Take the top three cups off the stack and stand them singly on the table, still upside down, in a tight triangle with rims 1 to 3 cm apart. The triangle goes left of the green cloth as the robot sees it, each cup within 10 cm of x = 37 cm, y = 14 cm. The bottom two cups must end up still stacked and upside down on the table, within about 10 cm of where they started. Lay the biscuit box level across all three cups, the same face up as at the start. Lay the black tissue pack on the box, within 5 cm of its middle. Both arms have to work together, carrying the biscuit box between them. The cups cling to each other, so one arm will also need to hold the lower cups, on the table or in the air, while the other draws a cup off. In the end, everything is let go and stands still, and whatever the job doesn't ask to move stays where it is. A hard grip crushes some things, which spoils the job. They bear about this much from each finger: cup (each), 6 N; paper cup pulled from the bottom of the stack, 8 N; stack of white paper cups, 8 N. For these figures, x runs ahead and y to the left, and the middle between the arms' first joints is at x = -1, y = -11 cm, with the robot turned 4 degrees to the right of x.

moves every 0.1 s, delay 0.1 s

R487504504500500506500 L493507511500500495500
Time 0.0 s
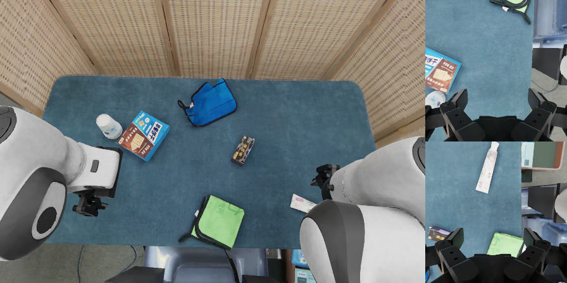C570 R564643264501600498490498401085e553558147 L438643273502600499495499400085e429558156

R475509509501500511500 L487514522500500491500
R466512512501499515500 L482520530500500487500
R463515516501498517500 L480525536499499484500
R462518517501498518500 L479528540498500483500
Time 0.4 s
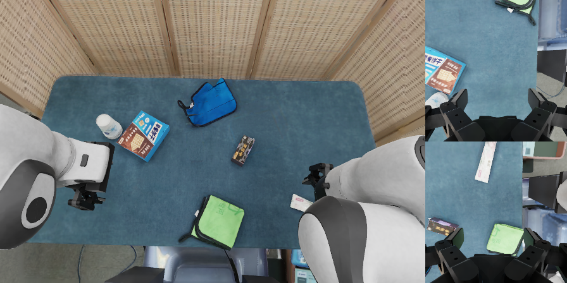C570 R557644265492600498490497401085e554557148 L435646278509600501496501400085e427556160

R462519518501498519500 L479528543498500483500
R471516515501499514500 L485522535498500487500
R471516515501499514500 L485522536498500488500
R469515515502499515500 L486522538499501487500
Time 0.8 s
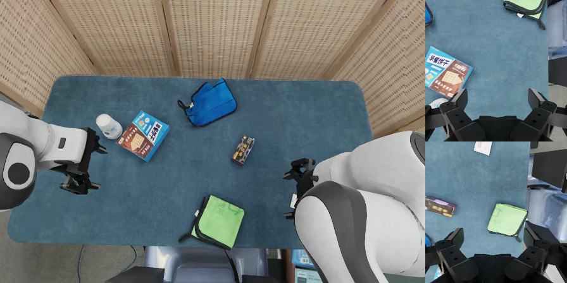C570 R547647269476597498491496400085e558555154 L428653287524597500497500400085e425552175

R464516516502499517500 L484524542500501485500
R472515513502499514500 L486521535500501488500
R472516513502499514500 L484523536499500488500
R470517514502499515500 L484524538499501487500
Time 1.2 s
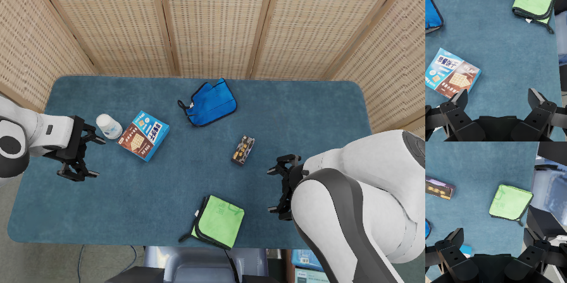C570 R538650272462592499492496400085e560553159 L423658296537593500498501400085e424551189

R466518515502499516500 L482525541499501485500
R473516512502499512500 L485521533498501488500
R473517513502499513500 L483523534498501488500
R470517514502500514500 L484523536498502486500
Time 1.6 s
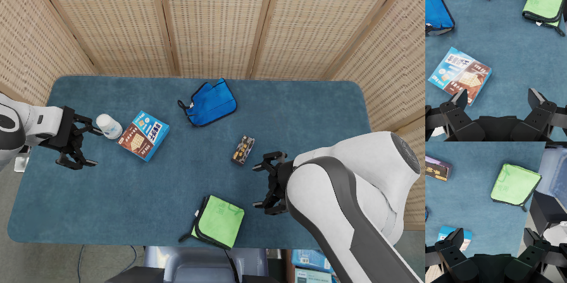C570 R529653276448586500494496400085e562552166 L418664305548588501499501400085e424552205

R466517516502500516500 L481524540499502484500
R474516514501500512500 L482521533499502487500
R474517515501499512500 L479523534499501487500
R472516517502499513500 L479524536499501486500
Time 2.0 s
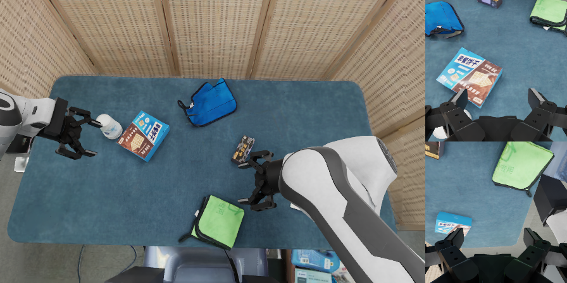C570 R519656278436577500495495400085e562551173 L414669314558581500499501400085e424557222

R467516520502500515500 L478524539499501483500
R474515517502500512500 L481521533499501486500
R474516517502499512500 L481524535500502486500
R471515518502499513500 L482524537500502485500
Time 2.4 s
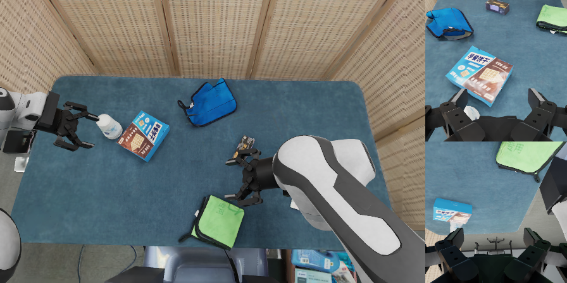C570 R510659281426567501495496400085e561550182 L408675323568573500500500400085e420566236

R467515518502499516500 L480525541500501483500
R473513515501498513500 L483521534500501486500
R472514515501498513500 L481523535500502486500
R470514516501498515500 L481523537500502485500
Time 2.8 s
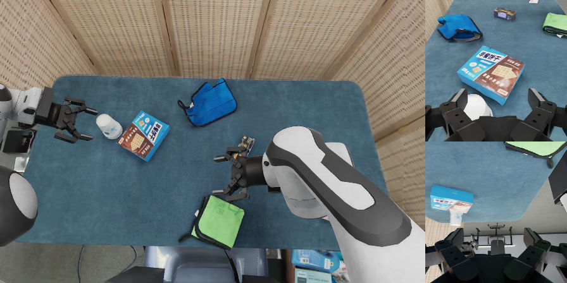C570 R502663285418557502495497400085e557551192 L403681332577564501501500400085e413577248

R465514518501498517500 L479523541501501483500
R472513515501498513500 L482521534501501485500
R469516517501498514500 L487516523500501490500
R464516518501498517500 L494509514499501493500
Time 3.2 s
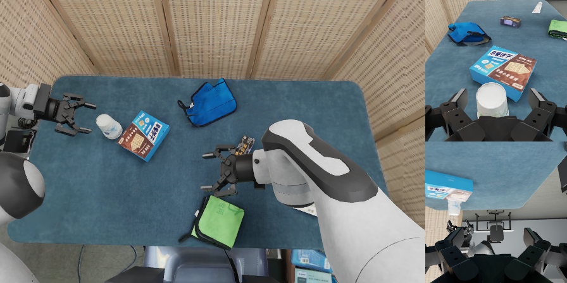C570 R493665288410544502497497400085e553553203 L398686340584554501501501400085e405591256

R463515518502498518500 L499501509499501496500
R459519519502498519500 L502496507499501497500
R459521519502498519500 L502495505499500497500
R460519518502499518500 L501497503499500497500
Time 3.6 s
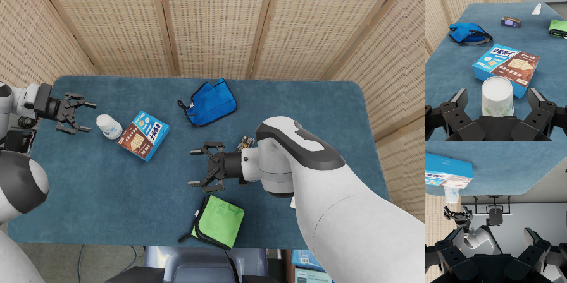C570 R483668292404528501498498400085e548558215 L397688343585552500499501400085e402596258

R472516515501499513500 L500500502499499497500
R477513514501499512500 L500502502
R481509513502499511500 L500502501
R483506513502500511500
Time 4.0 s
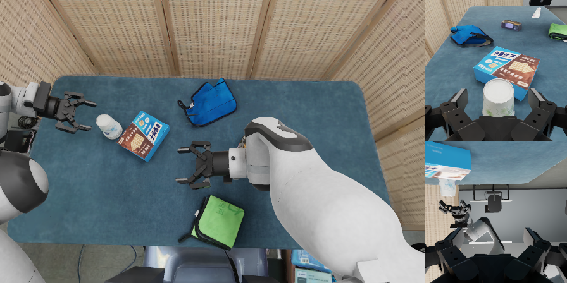C570 R474672295401516500499498400085e542565226 L397688343586550500500500400085e402597258

R484506511502500510500
R487506509502500509500
R489505508501500508500
R490505507501500507500
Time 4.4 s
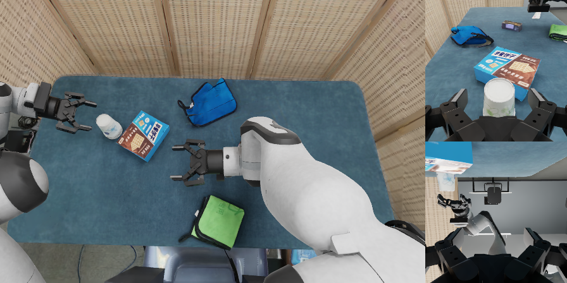C570 R469674298400508500500498400085e540569231 L397688343587550500500500400085e401598258

R491504507501501507500
R491504507502501507500
R492503506502501506500
R495502505501500505500
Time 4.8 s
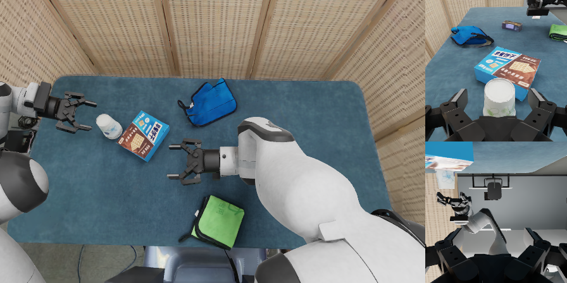C570 R466675299400504500500499400085e539572234 L397688344587550500500500400085e401598258

R498501504501500504500
R499500503501500504500
R500500502501501503500
R500500502501501503500
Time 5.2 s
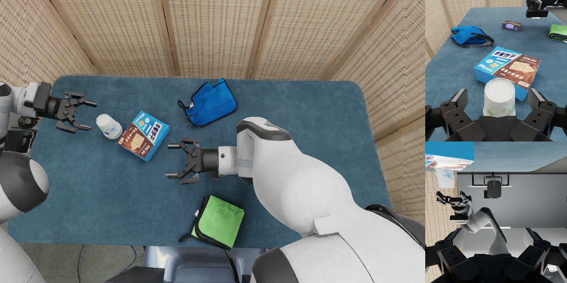C570 R465675300400503500500499400085e539573235 L397688344587550500500500400085e401598258

hold
hold
hold
hold
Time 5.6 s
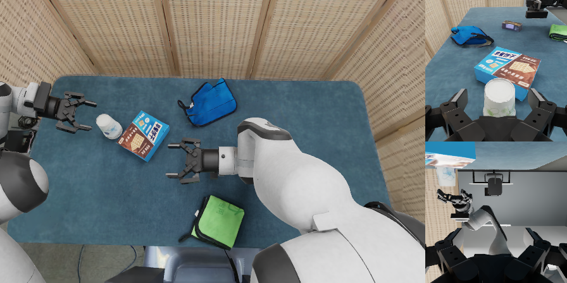C570 R466675300400500500500500400085e539574236 L397688344587550500500500400085e401598258

hold
hold
hold
L511508498
L520515499
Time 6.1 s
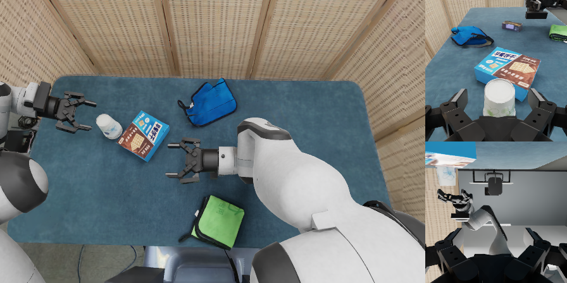C570 R465675300400500501499500400085e539574236 L398687343587550500500500400085e402598258

L524518500
L524519502
L521517502
L516514502503500502500
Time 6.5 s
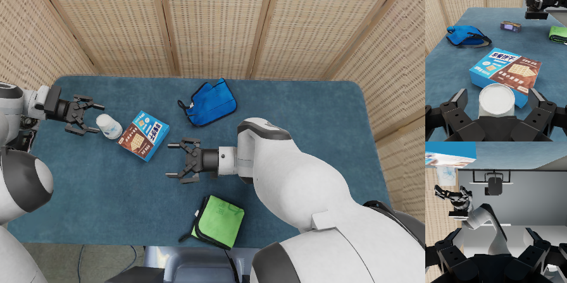C570 R465675300400500501499500400085e539574236 L404692342587549498499497400085e404597259

L511512502503500502500
L508510502503499502500
L507509503503499501500
L507509503503499501500
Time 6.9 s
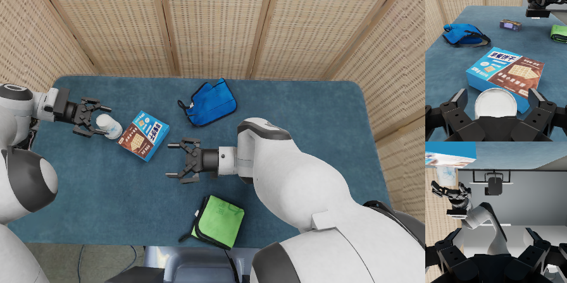C570 R465675300400500501499500400085e539574236 L409694342587549498499497400085e406597260

L507509503504500501500
L507509504504500502500
L504507504504500502500
L502505504503499502500
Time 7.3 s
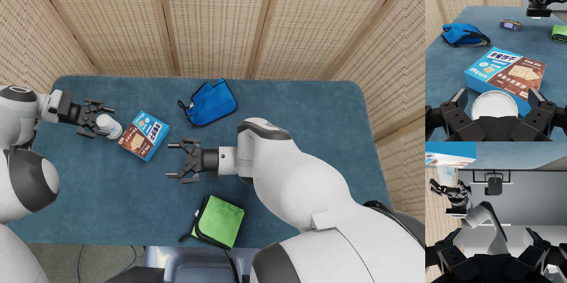C570 R465675300400500501499500400085e539574236 L411696342587549498499497400085e407597260

L500504504503499502500
L499504504503499502500
L499504504503499502500
L499504504503500501500
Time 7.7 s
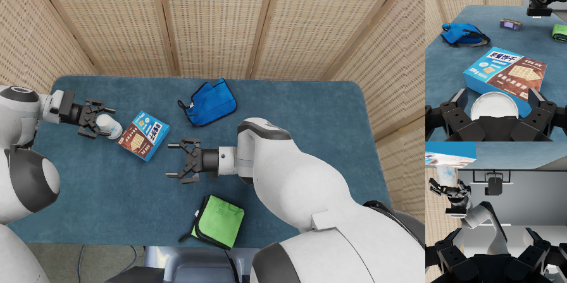C570 R465675300400500501499500400085e539574236 L411696342587549498500497400085e407597260

L499503503503500501500
L500502502
L499501502
L500500501
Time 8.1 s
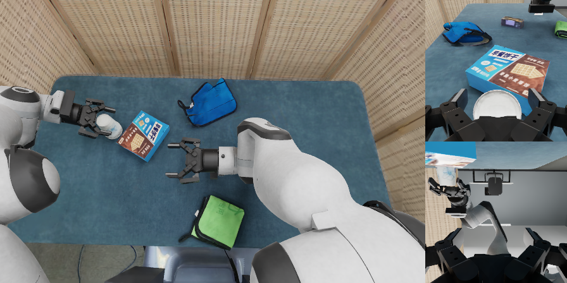C570 R465675300400500501499500400085e539574236 L411697343587550500500499400085e407596260

hold
hold
L500500500500500500465
L500500500500500500465
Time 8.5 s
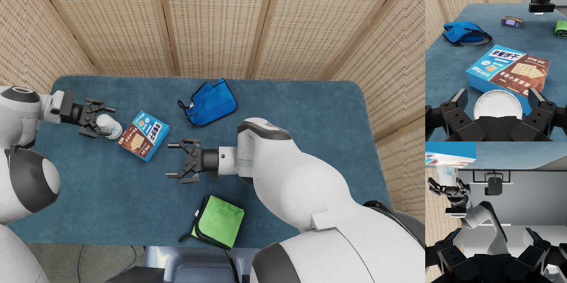C570 R465675300400500501499500400085e539574236 L411697343587550500500500400083e407596260

L500500500500500500469
L500500500500500500479
L500500500500500500489
hold
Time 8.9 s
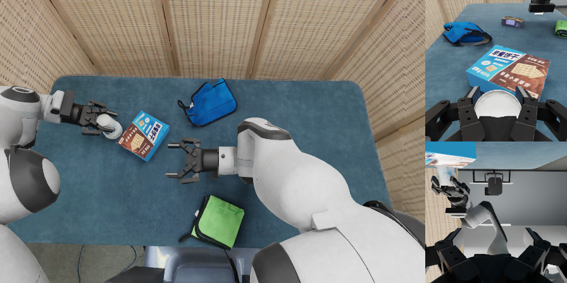C570 R465675300400500501499500400085e539574236 L411697343587550500500500400051e407596260

hold
hold
hold
hold
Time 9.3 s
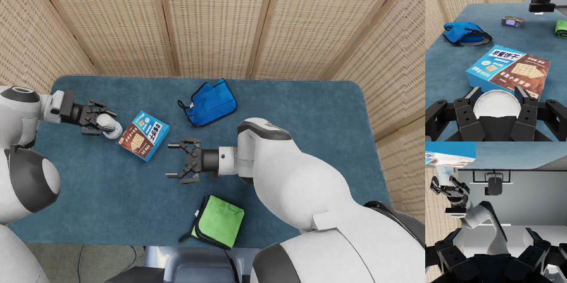C570 R465675300400500501499500400085e539574236 L411697343587550500500500400050e407596260

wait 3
L500490500
L500480500
L500460499
L501445498
L505431493
L509425488497501499500
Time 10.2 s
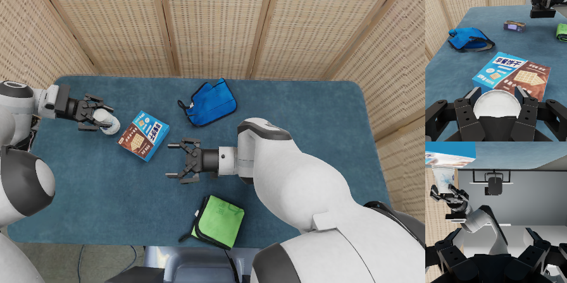C570 R465675300400500501499500400085e539574236 L411688345586550502501503400050e408591257

L517426481496501500500
L524429476496501500500
L534437469495501500500
L542444463495502500500
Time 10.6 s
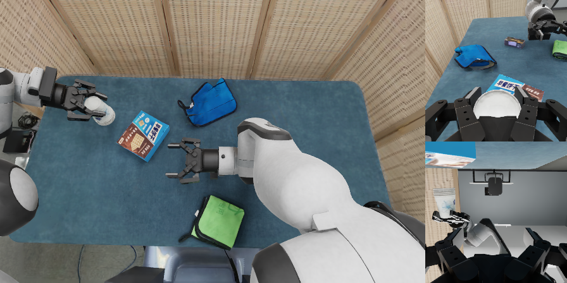C570 R465675300400500501499500400085e539574236 L415666343587550503501504400050e411579249

L544458461495502501500
L543469461496501501500
L540479464496500502500
L539487466497499502500
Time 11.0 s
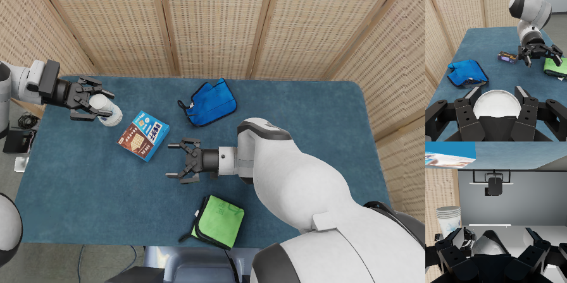C570 R465675300400500501499500400085e539574236 L428653335587548500499503400050e417568239

L539491467497499502500
L538493468497499502500
L539495468497499502500
L539496469497499502500
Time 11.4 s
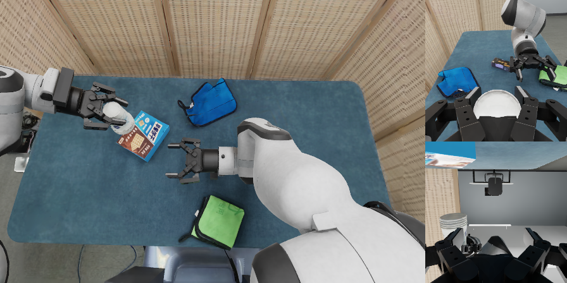C570 R465675300400500501499500400085e539574236 L440650327587549500499502400050e422561229

L539496470498498502500
L539496472
L540496473
L539495474
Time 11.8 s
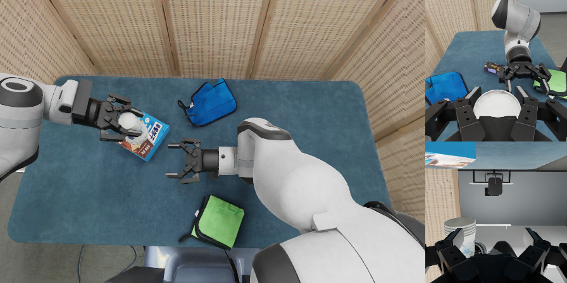C570 R465675300400500501499500400085e539574236 L453651318587550499498501400050e425556221

L540496474
L539495475
L537495477
L527494483
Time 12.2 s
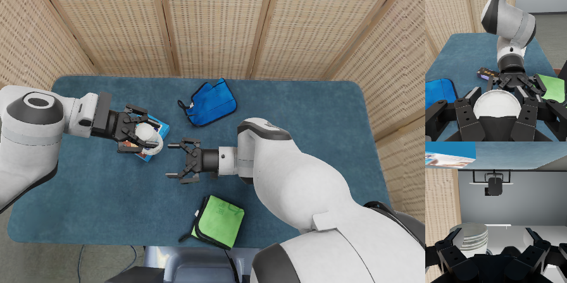C570 R465675300400500501499500400085e539574236 L465651310586550499498501400050e428553212

L522494487
L518494490
L518494492
L517494493
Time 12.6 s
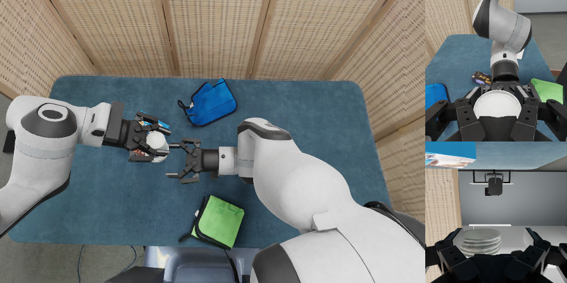C570 R465675300400500501499500400085e539574236 L472651305586551499498501400050e429552207

L515494495
L512493497
L510493499
L510493500
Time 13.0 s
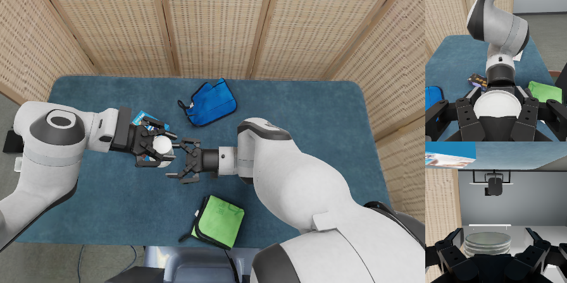C570 R465675300400500501499500400085e539574236 L476652302586551499498501400050e430551204

L510493500
L510493500
L507493501
L504493503
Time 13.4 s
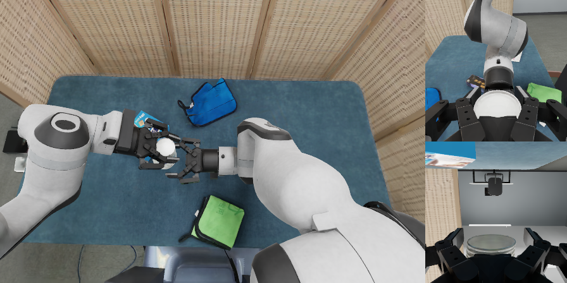C570 R465675300400500501499500400085e539574236 L479652300586551499498501400050e430551203

L502493504
L502493505
L502493506
L502493506
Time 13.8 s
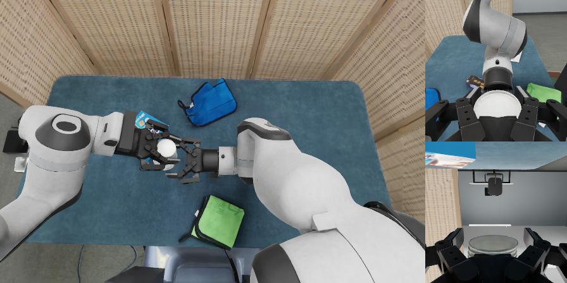C570 R465675300400500501499500400085e539574236 L479652300586551499499501400050e430551202

L502494505
L501495505
L501497504
L500498504
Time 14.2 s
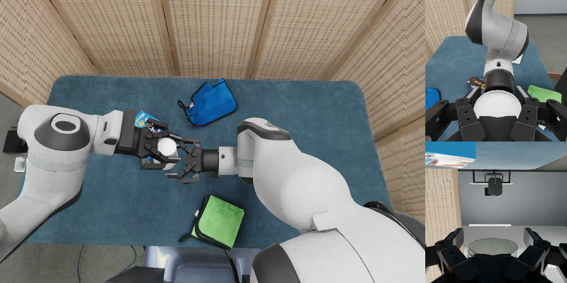C570 R465675300400500501499500400085e539574236 L479650300586550500500500400050e430551201

L500500503
L500501502
hold
L500502501
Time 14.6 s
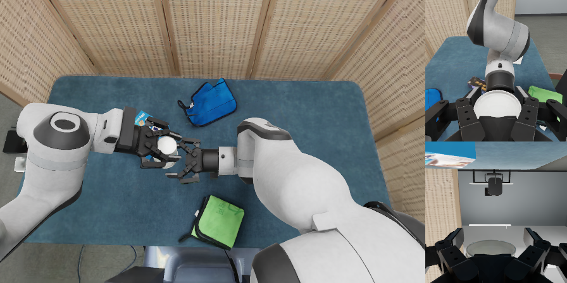C570 R465675300400500501499500400085e539574236 L480650301586550501500500400050e430551201

L499502501
L499502501
L499502501
hold
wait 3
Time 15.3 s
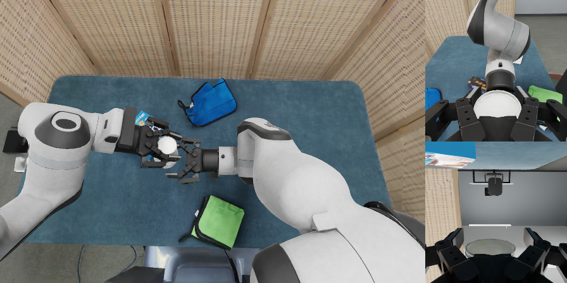C570 R465675300400500501499500400085e539574236 L480650301586551500500500400050e430551202

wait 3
L500505498
L500510498
L500513498
L500514498
L500514499
